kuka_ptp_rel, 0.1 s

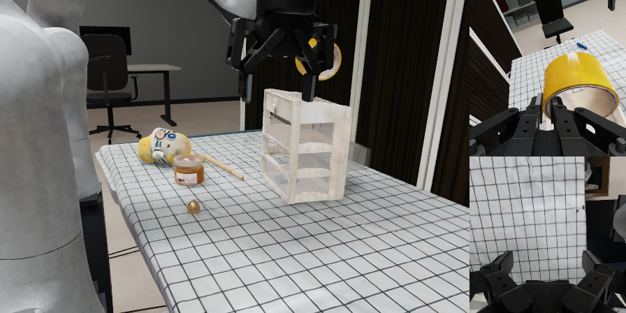R joints 1 -41 -1 -154 1 111 45, 321 -243 298, -4 2 -100, -100 0 4, 85. L joints 16 11 -14 -111 -62 108 90, 604 87 346, 7 -86 -51, -96 8 -28, 9. Camera 93 -716 372, 32 90 -29, 94 -33 1

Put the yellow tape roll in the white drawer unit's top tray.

L: PTP_REL {A1 -0.06, A2 0.71, A3 -0.08, A4 -0.58, A5 -0.24, A6 0.82, A7 1.10}
L: GRIP(0.1)
